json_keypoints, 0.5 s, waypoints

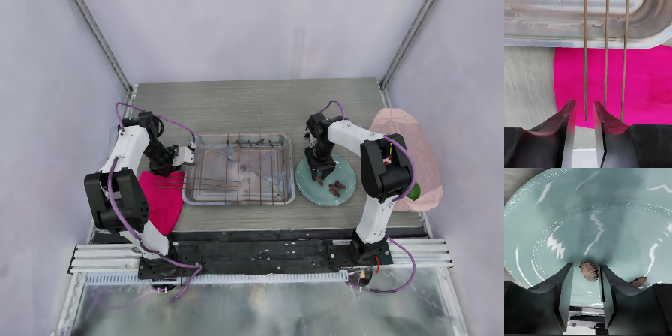R 284 -216 23, -3 2 -100, 13 -99 -3, 29. L 297 315 98, -2 -27 -96, -100 3 1, 17. Camera -154 37 941, 47 -1 -88, -5 -100 -1
{"right": {"points": [287.7, -219.3, 143.1, 281.3, -192.0, 23.9, 287.5, -241.0, 22.5]}, "left": {"points": [299.4, 347.9, 213.7, 278.3, 315.8, 98.5, 315.6, 314.8, 98.0]}}

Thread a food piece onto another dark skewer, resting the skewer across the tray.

{"right": {"points": [291.3, -226.0, 169.1, 282.6, -203.1, 49.0, 299.1, -251.0, 49.3]}, "left": {"points": [299.4, 348.0, 213.6, 278.2, 315.7, 98.5, 315.8, 314.7, 98.0]}}
